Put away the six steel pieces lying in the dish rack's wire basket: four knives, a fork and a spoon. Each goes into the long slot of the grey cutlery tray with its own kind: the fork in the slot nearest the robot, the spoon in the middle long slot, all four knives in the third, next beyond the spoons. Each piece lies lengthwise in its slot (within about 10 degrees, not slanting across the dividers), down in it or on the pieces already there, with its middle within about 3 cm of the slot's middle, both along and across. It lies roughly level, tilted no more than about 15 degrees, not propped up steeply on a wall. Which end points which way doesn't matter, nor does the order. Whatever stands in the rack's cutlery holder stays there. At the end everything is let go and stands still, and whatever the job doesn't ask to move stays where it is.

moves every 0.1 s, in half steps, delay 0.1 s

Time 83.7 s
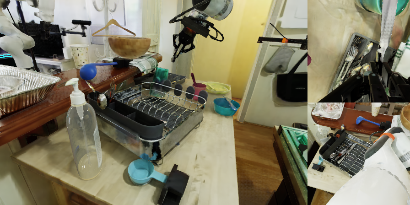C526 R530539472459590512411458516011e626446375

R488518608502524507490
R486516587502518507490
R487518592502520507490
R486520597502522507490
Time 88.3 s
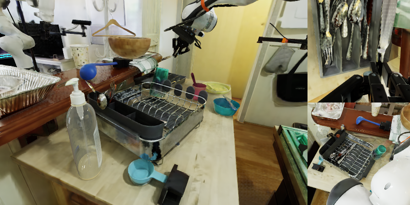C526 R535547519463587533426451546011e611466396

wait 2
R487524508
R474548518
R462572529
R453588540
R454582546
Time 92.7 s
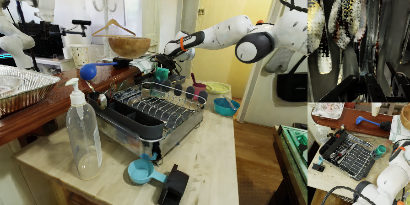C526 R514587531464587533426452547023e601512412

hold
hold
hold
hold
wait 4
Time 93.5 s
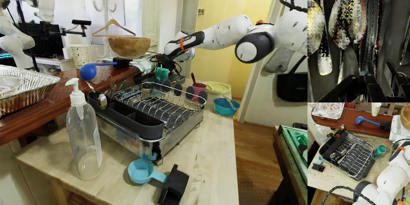C526 R514587531464587533426452547021e601512412

R508478499
R514458498
R533426489
R545404479
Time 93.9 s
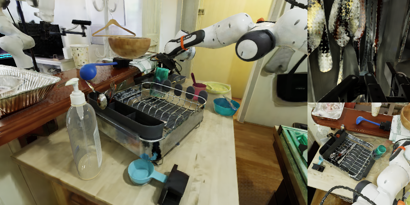C526 R516584532464587534427451548021e602506411

R564384463
R575374448
R583372434496494499500
R586374424496494499500
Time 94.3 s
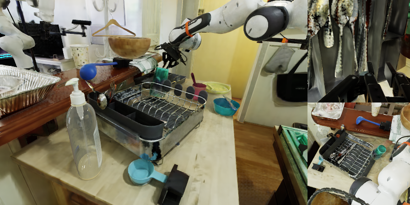C526 R523568530464587535427451547021e604490407

R573386400496488499500
R561398379494482498500
R534428369493476500500
R517452369492472497500
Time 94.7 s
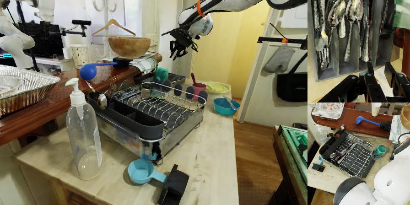C526 R533548518463587531425452545021e611467396

R503470374492470497500
R500484406494476498500
R493486411494476498500
R489484413495474496500
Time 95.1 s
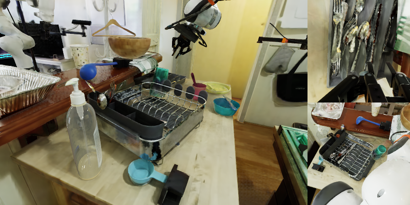C526 R533545502461589525420454538021e616457388

R485482405495470496500
R486480425497474498500
R487478423497474498500
R487476419497472498500
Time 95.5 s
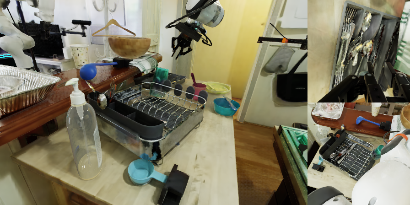C526 R531544491460590519416456531021e619453384

R486476411495470496500
R489478427498476496500
R487476426498476496500
R486476421498474496500
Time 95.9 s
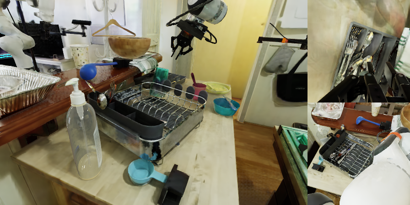C526 R529542478460591512412458523021e622449379

R482476413498470496500
R485478432497476498500
R485478429497474498500
R484478427498472496500
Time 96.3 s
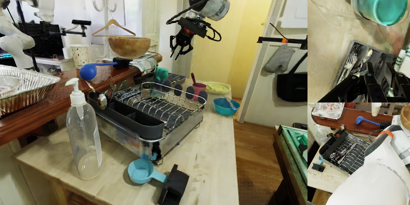C526 R527540467460591506410460515021e625446375

R481478417498470496500
R483478435500476497500
R481478431498474496500
R480480429499472494500
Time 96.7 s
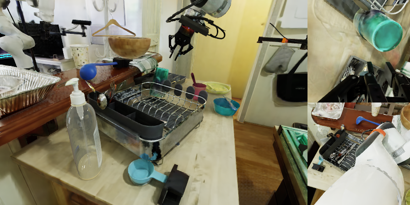C526 R524539456462592500408462505021e627444372

R476482421498468493500
R478482439498474496500
R474484437498472496500
R474484434499470494500
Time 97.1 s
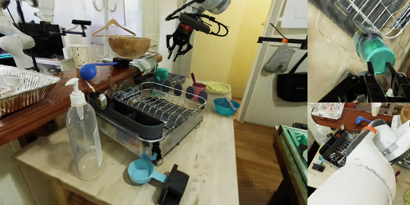C526 R521538442465593492407465494021e628443369

R470486423499468494500
R473484443501474496500
R469486440499472494500
R469488438499468494500
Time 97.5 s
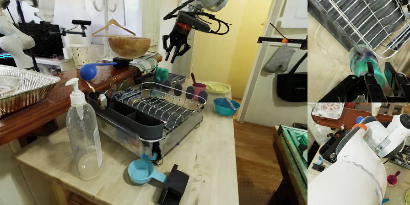C526 R518538431469594487407468483021e628443367

R462488430498466493500
R463486448499472494500
R456486448499470494500
R452490447500468493500
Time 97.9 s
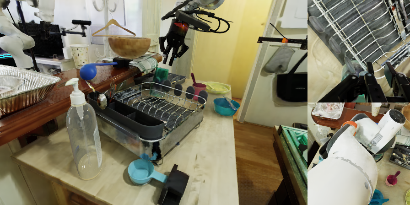C526 R515538420474595482409470473021e627443366

R445496440499464492500
R449498458499472494500
R444502459500470493500
R441504455499468492500
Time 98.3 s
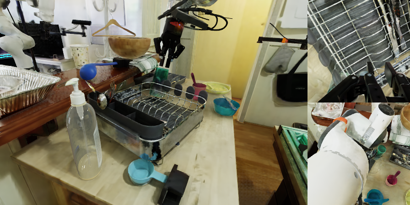C526 R511538408482596478412474459021e623444365

R436506446500464490500
R429506438500462490500
R426508436500460490500
R424508437500460490500
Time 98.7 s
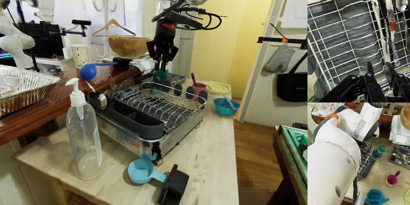C526 R505540396491597476419479445021e617447365

R426514438500460490500
R428518440500462490500
R429522441500462490500
R436538448502468491500
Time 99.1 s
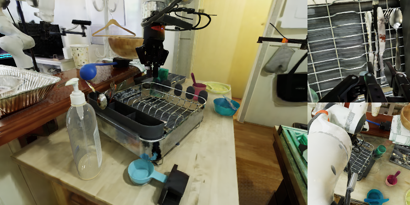C526 R499542385500597475427483433021e611451365

R445548457502474494500
R454552469501478496500
R463540483500482497500
R468534494497488500500
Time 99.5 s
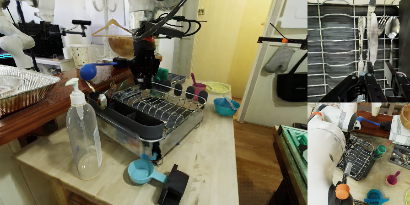C526 R495551376508597477435487425021e603455364

R472528502498492503500
R472524504499494504500
R472522504499494504500
R472522504500496507500
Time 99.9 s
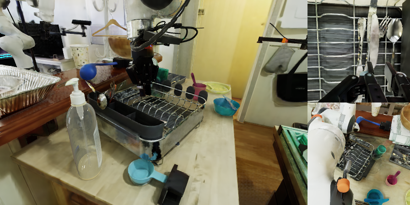C526 R495555375510597476436488424021e601457364

R473522503500496507500
R474522501500496507500
R474520501498496506500
R474518501498496506500
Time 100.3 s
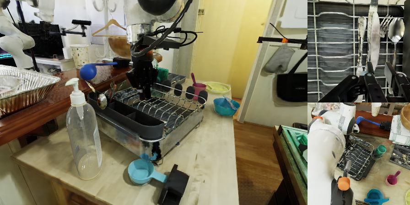C526 R495558374510597476436488424021e600458364

R473512503500496507500
R473508503500496507500
R475504504500494507500
R475502504498496506500
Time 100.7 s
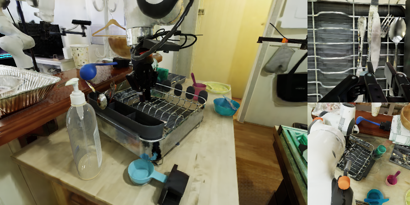C526 R495559374510597476436488424021e600458364

R475502504498496506500
R474502505498496506500
R476502505499496504500
R479500505
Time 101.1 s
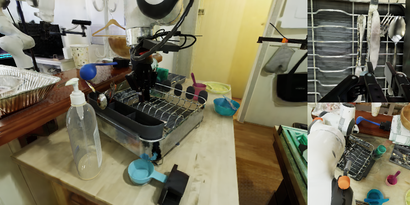C526 R494560374509597477438487423021e600459364

R485500504
R490500503
R498500503
hold
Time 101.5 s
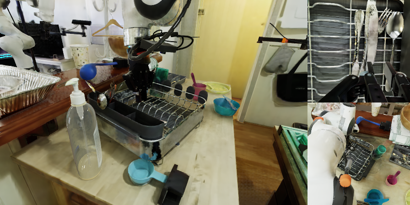C526 R491560375508597476438486423021e599460365

R503498500
R504498498
R506498499
R506498499
R506498499
R506498499
R506498499
R506498499
R504498501
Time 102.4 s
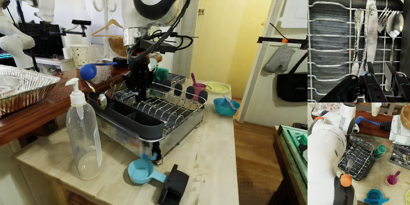C526 R491560375508597476438486422021e598460365

R504498501
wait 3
R505522494500500500509
R507546488500500500509
R505544489500500500506
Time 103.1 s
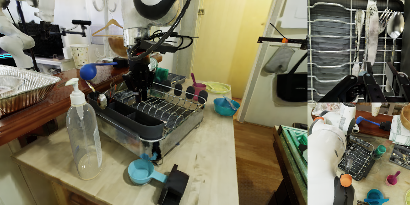C526 R493561374509597476438486422031e598460365

R502556487
R497560488
R494552488501502506500
R494546488501500506500
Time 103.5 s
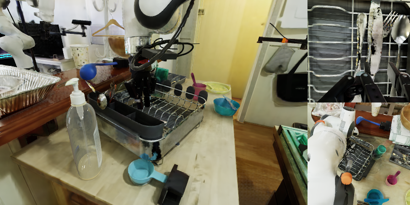C526 R494567373510596476438487422030e597461365

R493538490501500506500
R493536490501500506500
R492536491502500507500
R490530493501500506500
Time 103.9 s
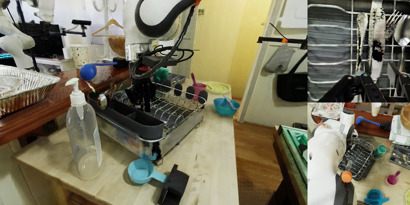C526 R494571372510596476438487422030e597462365

R492528494
R492528494
R492528494501502506500
R490530493501500506500
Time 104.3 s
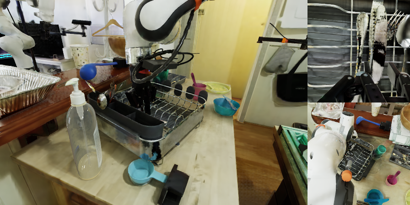C526 R495573372510596476438487422030e596462365

R492532491501500506500
R492530491501500506500
R492524494501500506500
R491520496501500506500
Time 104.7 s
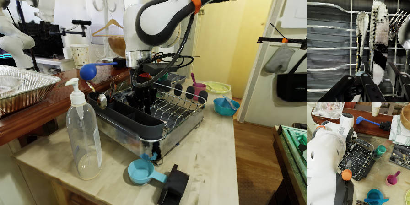C526 R495575371511596476438487422030e596463365

R491516496501502506500
R490514497501502506500
R491514496501502506500
R494512495
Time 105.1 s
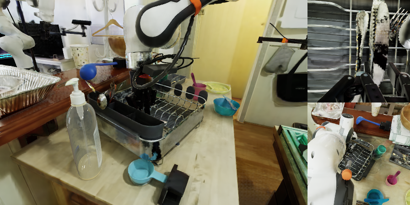C526 R494577371509597476438487422030e595463365

R495508496
R497504498
hold
hold
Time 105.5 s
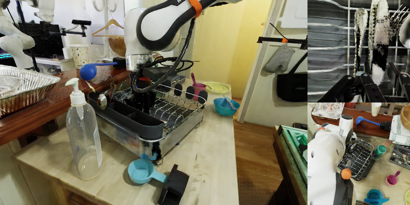C526 R494578370508597477438487422030e595463365

hold
R500498500499500502471
R500498500499500502471
R502498501500500500474
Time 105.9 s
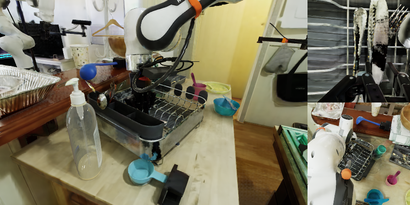C526 R494578370508597476438486423022e595463365

R503498500500500500483
R503498500500498500483
R503498500500498500483
hold
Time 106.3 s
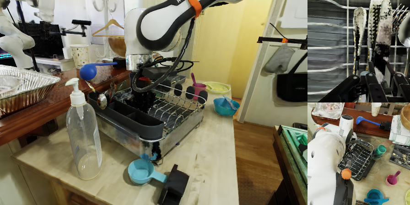C526 R493578371508597476438486423018e595463365

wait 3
R506492495498500496490
R511488491495500494490
R517482487493500492490
R522476484491500489490
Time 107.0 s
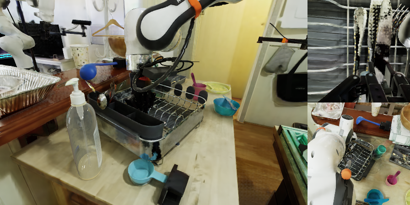C526 R494578370508597475438486423018e595463365

R525472483492500487490
R525470483492500487490
R523470485493500490490
R522470484493500490490
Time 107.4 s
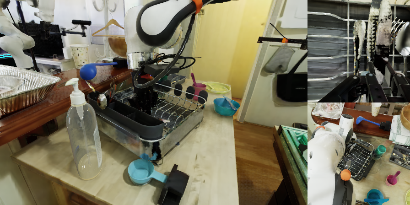C526 R497575368513595472438486423018e596462364

R522470484494500491490
R525470483494500491490
R526470482494500491490
R528470478494500491490
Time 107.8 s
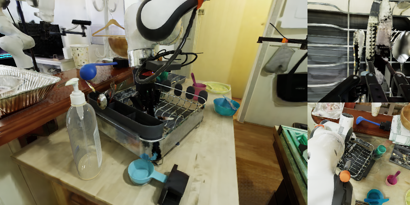C526 R500572366516594470438486423018e597461364

R531466478494502491490
R534464478494502491490
R534436490496502492490
R534412500498502493490
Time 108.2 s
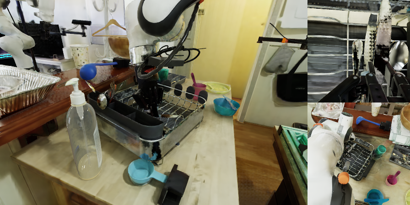C526 R503569363518593468438486423018e600458364

R533388512
R533376522
R526406519
R517442515
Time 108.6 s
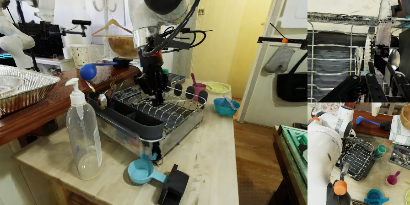C526 R507553365519593468438485423018e605454363

R510476507
R506496505499504494490
R506500505499504494490
R505498504499504494490
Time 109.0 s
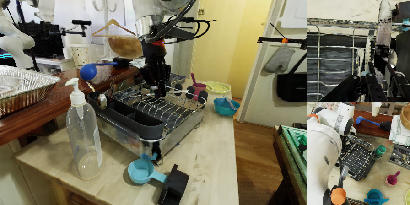C526 R508551365518593468438485423018e607452362

R502498504
hold
R494498501
R493498500
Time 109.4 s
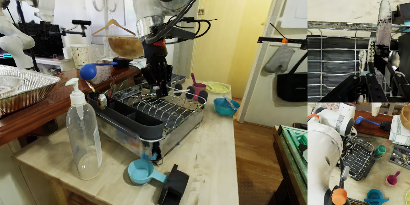C526 R509551366520592467437486424018e607452363

R493498500
R494500501
hold
hold
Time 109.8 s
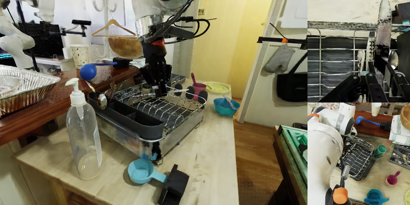C526 R508550366520592467436486424018e607453363

hold
hold
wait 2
R509494524507490500490
R517488547512480501490
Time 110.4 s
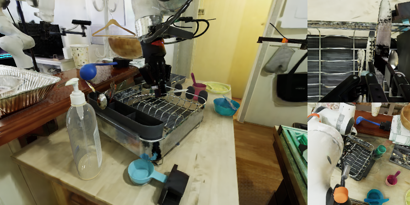C526 R508551366520592467436486424018e606453363

R527482572516468502490
R532478585518462503490
R531478580515464503490
R534476582516464505490
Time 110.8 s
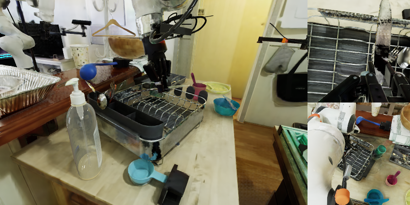C526 R511549377524595478448493415018e607453364

R537474584518460506490
R536474576516462505490
R540474577518462506490
R544476579518460506490
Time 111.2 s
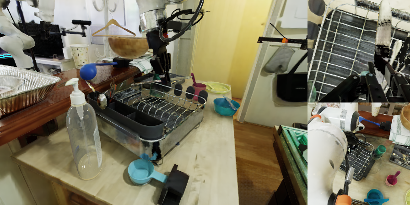C526 R513546388525596489461500408018e609451364

R543480574517462507490
R539482578516462509490
R537484584516460512490
R537486582516462512490
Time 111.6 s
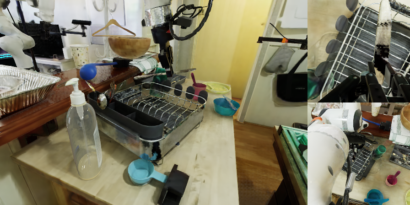C526 R518543400525597501477507403018e613449364

R536486583518460513490
R537488584518458513490
R534488582516458512490
R536490583515460513490
